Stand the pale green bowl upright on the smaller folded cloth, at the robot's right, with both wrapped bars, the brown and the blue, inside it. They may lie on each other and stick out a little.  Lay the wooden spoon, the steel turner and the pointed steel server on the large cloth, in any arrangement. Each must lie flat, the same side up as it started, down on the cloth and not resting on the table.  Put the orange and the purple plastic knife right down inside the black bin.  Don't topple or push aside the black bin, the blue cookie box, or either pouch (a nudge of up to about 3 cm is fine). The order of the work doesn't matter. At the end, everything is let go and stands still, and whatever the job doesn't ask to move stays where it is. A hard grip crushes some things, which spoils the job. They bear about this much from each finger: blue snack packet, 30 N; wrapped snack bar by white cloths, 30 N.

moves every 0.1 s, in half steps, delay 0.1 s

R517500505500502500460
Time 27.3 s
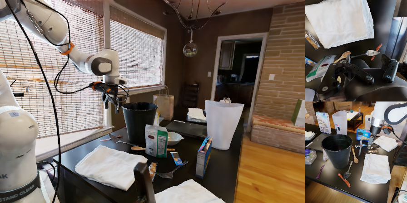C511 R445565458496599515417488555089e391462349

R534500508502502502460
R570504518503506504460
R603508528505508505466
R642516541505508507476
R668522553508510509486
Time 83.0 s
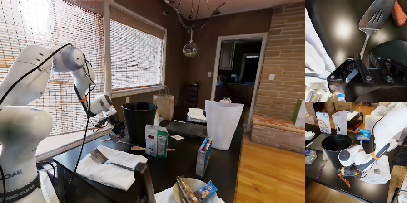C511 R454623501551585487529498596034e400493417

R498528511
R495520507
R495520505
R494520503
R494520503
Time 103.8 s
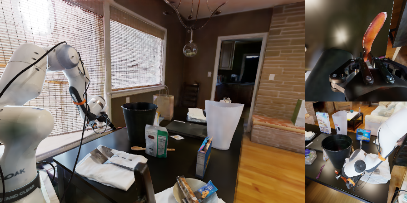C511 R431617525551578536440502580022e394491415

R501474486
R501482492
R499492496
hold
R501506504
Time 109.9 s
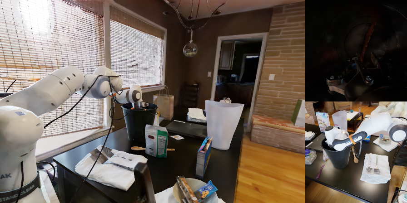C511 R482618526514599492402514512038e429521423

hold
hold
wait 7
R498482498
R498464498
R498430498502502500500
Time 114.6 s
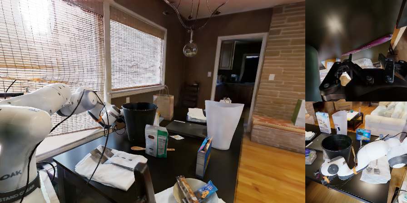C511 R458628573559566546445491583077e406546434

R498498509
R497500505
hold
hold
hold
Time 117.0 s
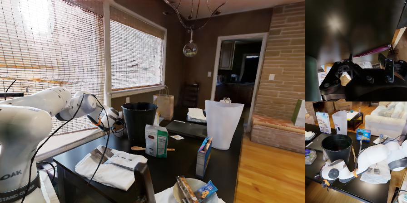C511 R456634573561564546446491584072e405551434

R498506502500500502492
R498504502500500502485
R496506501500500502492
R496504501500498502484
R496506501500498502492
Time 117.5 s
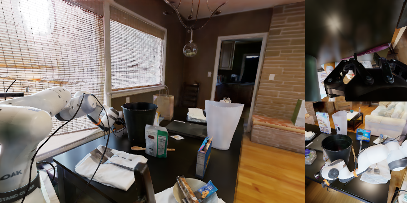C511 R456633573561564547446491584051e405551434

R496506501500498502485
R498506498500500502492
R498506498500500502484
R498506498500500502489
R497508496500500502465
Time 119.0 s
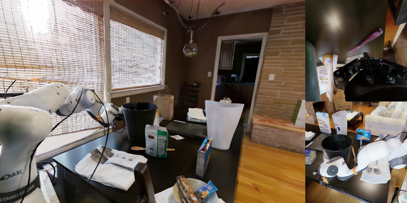C511 R456622575561563548444492583000e403544434

R488440478483496495500
R490462479485498497500
R494476481489498498500
R497482484492500499500
R497484486494500499500
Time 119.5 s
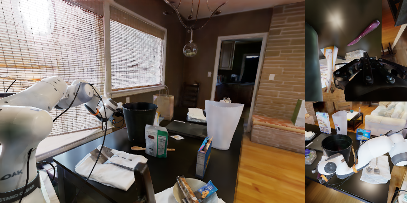C511 R454615573562564545443497582000e401536434

R498482488494500499500
R496480491494498499500
R497480492
R497484492
R499492494
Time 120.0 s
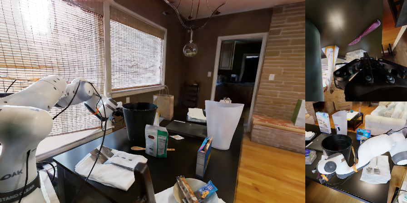C511 R454613573562565544442499582000e401533433

R501500496
R502504498
R502506502
R503504504
R501500506
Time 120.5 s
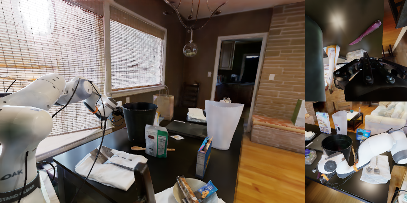C511 R454613571562565543443500582000e401531433

R501500506
R501500506
R501500506
R501500506
R501500506
R501500506
R501500506
R501500506
R503502504
R503502504
R503504504
R502502502
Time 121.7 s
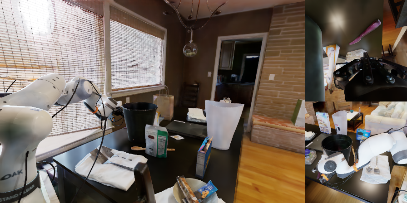C511 R454613572562565544442500582000e401532433

hold
hold
hold
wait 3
R492516503503496495540
R487530506504492491540
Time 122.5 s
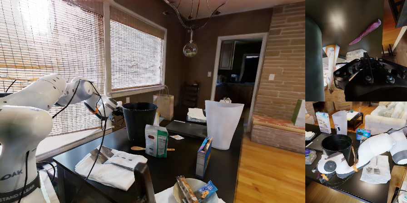C511 R454613572562565544442500582002e401533433

R481560516506486491540
R476582523507484495540
R478580524506486497536
R484568525506488499526
R492538522506492499516
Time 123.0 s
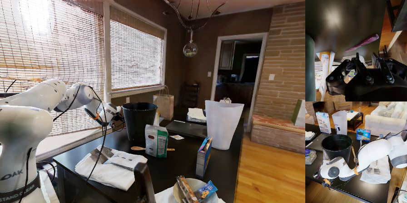C511 R450625574560563549436501577047e401540434

R499514518506496499506
R503498516
R502492512
R499492508
R501496504
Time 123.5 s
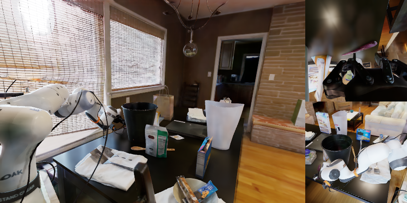C511 R450628576559562552434499575058e402547434

hold
hold
hold
hold
hold
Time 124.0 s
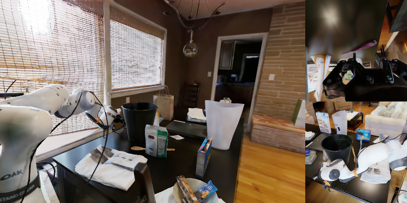C511 R450628576559562552434499575058e402547434

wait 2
R498510502
R501520504
R501526504
R502530502
R504528501
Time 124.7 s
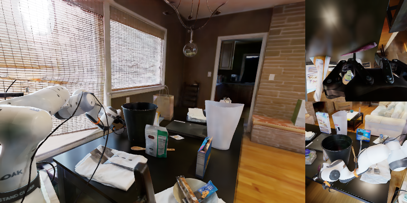C511 R450631576559561553434499575058e403550434

R504524501
R502520502
R502518500
R502514500
R502514498
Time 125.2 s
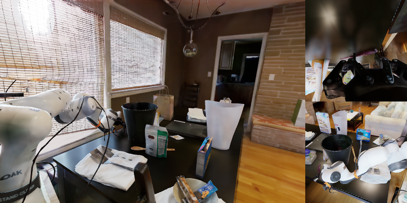C511 R450634577559560554433499574058e404554433

R503514495496502503492
R503514493496504503492
R502514491496504503487
R501514492496502503493
R501514492496502503487
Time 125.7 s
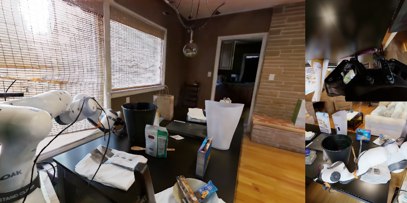C511 R451633578559560554433498575043e405556433

R499514492496502503493
R499514492496500503494
R497516492
R497516492
R497516492
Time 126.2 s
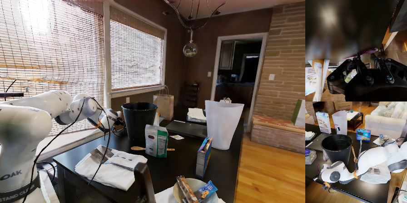C511 R451633578559560554434498575036e405556433

R497516492
R497516492
R497516492
R497516492
R497514492496500501492
R497514492496500501492
R497514492496500501466
R499516492494500501472
R499516492494500501473
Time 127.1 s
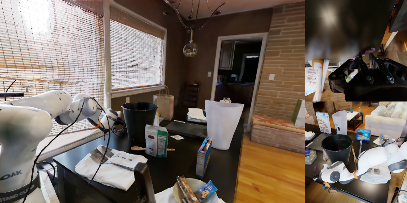C511 R451633578559560554434497575025e405556433

R500516490496500501476
R500492490496500501476
R498468490496500501476
R497440484491498498490
R494410479489498496490
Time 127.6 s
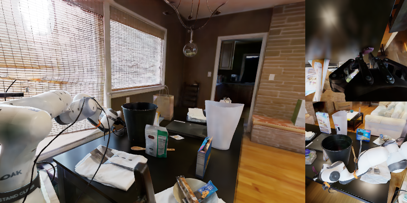C511 R451633577559561553434498575023e404554433

R490396479489498494478
R487392476489498494478
R489406474489498494478
R492422469489498494490
R497444470491498494490
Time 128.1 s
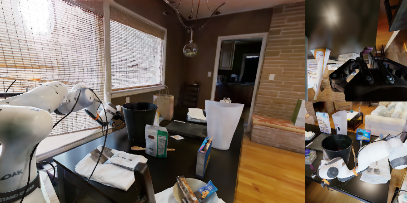C511 R449620577560562551433503574022e401542434

R499458474493500495490
R500466478495500495490
R501468484
R501466486
R502464487
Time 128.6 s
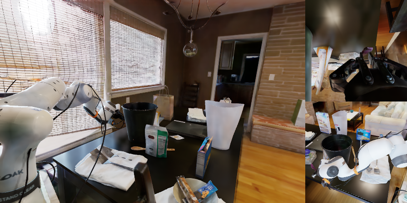C511 R449619575560563550433505574022e399536434

R504466489
R506476489
R506490487
R506504489
R503510493
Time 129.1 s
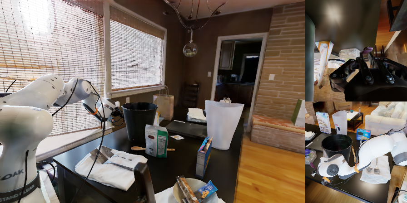C511 R449613574561562550433507574022e398532433

R502510500
R501504504
R501500506
R501500508
R501500508
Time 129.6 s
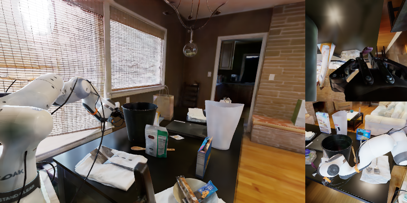C511 R449615573561562549434507574022e398531433

R501500508
R501500508
R501500508
R501500508
R501500506
R503502504
R503504504
R504502501
hold
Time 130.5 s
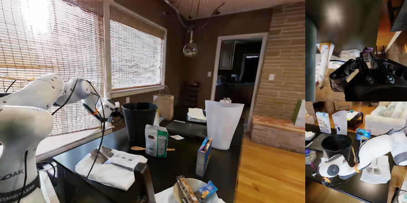C511 R449615573561562549433507574022e398532433

hold
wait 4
R497482496498500500490
R497464492496502501490
R497426484492504499490
R495392472487506498490
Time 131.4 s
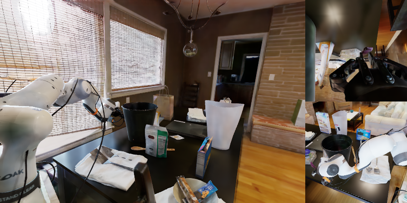C511 R449613574562561550434506574022e398531433

R492354457481508497490
R485332440477510498490
R484324422473512499490
R483328408470512501490
R489344394469510506490
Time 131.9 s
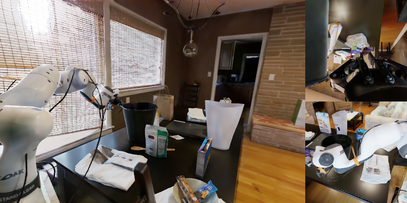C511 R452583572569559542439514578022e397516429

R496358387467508508490
R506386379466508512490
R513408374464506517490
R519444372464504525490
R524470374463502529490
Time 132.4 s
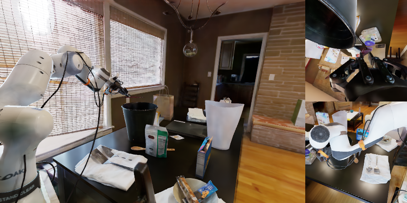C511 R456555556571565527446526580022e397498420

R529502383464500535490
R531526391464498539490
R529550405466494545490
R527564416468492547490
R523576427470492548490
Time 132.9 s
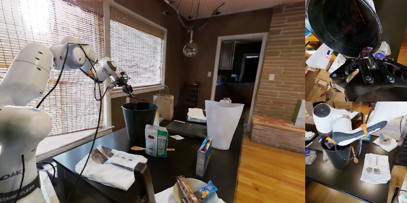C511 R467555539558581510443531577022e403491414

R523582435473490550490
R521590447474490549490
R521594460476488549490
R521596472480488548490
R521598480482488548490
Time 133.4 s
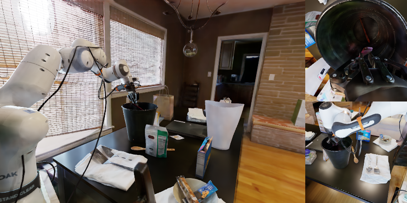C511 R476572525531595495433525570022e415495415

R518596487486488545490
R517594491487490541490
R510592498490490536490
R505590503494490532490
R496584509498492525490
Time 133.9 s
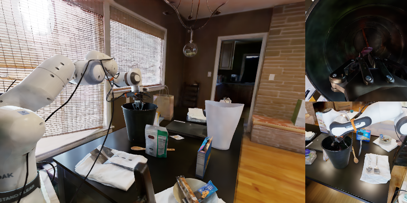C511 R482589520512598487427518566022e424507419

R490578512499492518490
R484562511501494514490
R482546513502494512490
R482532513504494509490
R484522513506494509490
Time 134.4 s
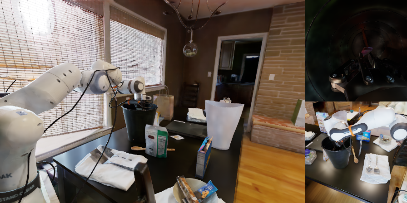C511 R483604519506599484425515565022e428517422

R486512515506496509490
R486506513506496509490
R486502513505496507516
R486500513505496507516
R486500513505496507516
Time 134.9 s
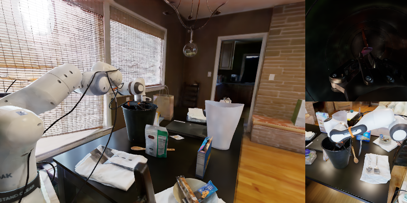C511 R483605519506599484425515565026e428518423

R486500511505496507509
R490502510505496507500
R493502505503498506500
hold
hold
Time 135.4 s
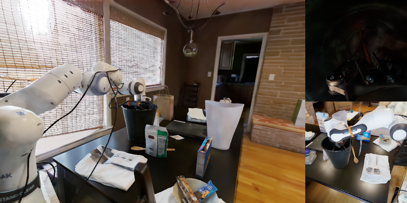C511 R481605521503599487424511564038e429518423

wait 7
R502482500
R502464500
R505430493500490500500
R507402482498482502500
R517366462497460505500
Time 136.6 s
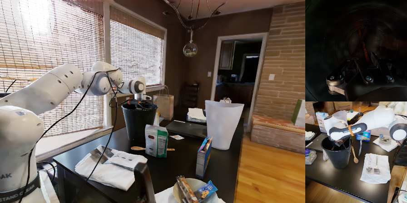C511 R482600522503599489422510561038e429516421

R529340448495442507500
R540332432496428509507
R549336422496420509507
R554362417496420509505
R554386417496420509500
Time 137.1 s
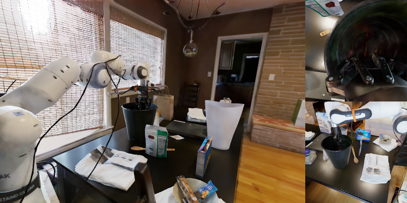C511 R489574516502600491404504528045e431508417

R556416419496420509500
R559434420496420509500
R564460417496420511500
R568478416498418513500
R568504418499418514500
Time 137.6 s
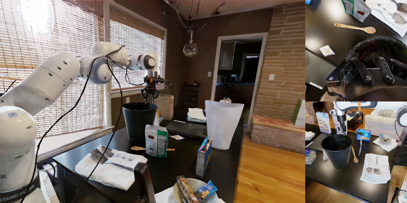C511 R501560503498600493403497477045e437502409

R567524421501420514500
R562552428501422514500
R558576437501424514500
R555612447504420513500
R557638455506416513500
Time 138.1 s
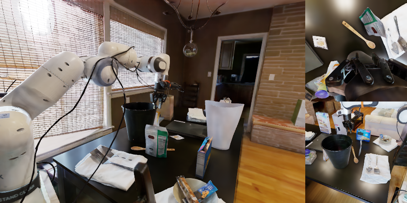C511 R514566490491599494427489433045e445503404

R552656460508418513500
R546662465510422510500
R538650473510432508500
R531634478509440506500
R525616483507448505500
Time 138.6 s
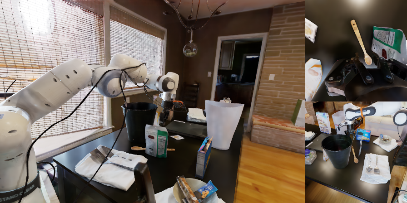C511 R523595484484599495467490406045e453512401

R524606485507452503500
R523600490506456501500
R525600491508458501500
R523592494506464501500
R523588494506468499500
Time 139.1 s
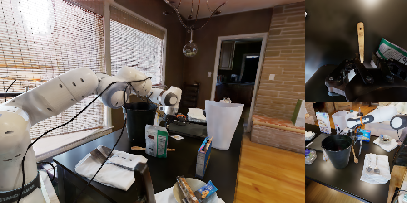C511 R526616481481598495496494400045e458522401

R522570498504478499500
R518558501504484497500
R514532501501490496500e499528508
R513514502501494496500
R510502500
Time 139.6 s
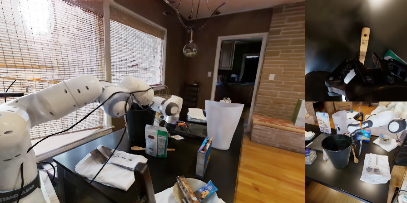C511 R527629480480598496507497400045e459531402

R510496500
R508496501
R506498499
R504500499
hold
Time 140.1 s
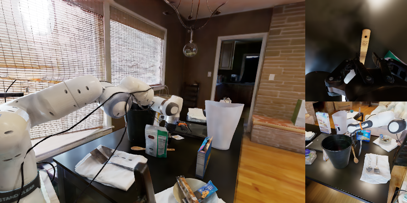C511 R528629481481598496508497400045e459531402

hold
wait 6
R500510500
R500520502
R500528502
R503532504
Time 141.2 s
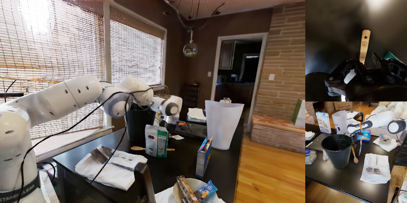C511 R528630480482598495508496400045e459532403

R503532504
R503530504
R503526506
R503522506
R503520506
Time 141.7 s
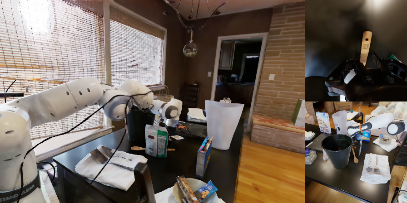C511 R528634480481598495508496400045e459534403

R503518506
R503514504500500498494
R503514504500500500494
R500512502500500500488
R502512500498500500494
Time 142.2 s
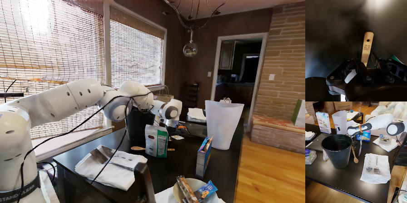C511 R529635481482598495508497400037e459535403

R500514498498500500488
R498514498498500500494
R498514498498500500494
R496514499
R496514499
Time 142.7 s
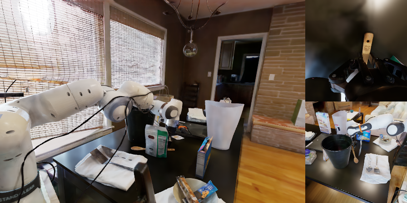C511 R529634481482598495508497400025e459536403

R496514499
R496514499
R496514499
R496514499
R496514499
R496514499
R496514499498500502474
R496514499498500502474
R496514499498500500477
R496514499498500500479
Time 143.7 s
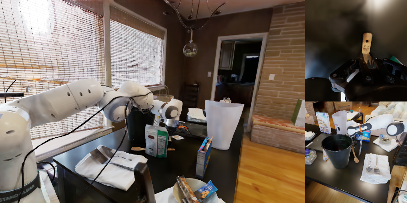C511 R529634481482598495508497400021e459536403

R494486499498500500479
R494460499498500502479
R490436500
R486414501
R482410499
R477416498496502503490
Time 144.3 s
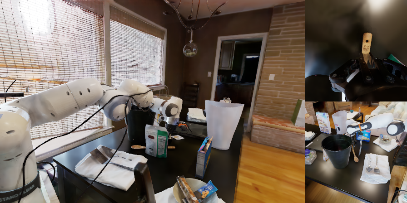C511 R530629482483598495509497400021e459534404

R475440496
R474462493
R476478490497504505490
R477484488497504505490
R477484488497504505490
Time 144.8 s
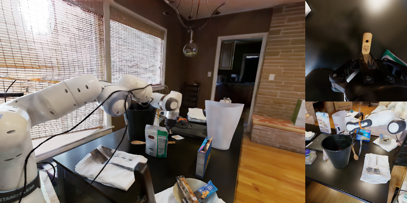C511 R529623483484599495510496401021e458530403

R482484489499504504490
R484488491
R486496492
R491504494
R494508499
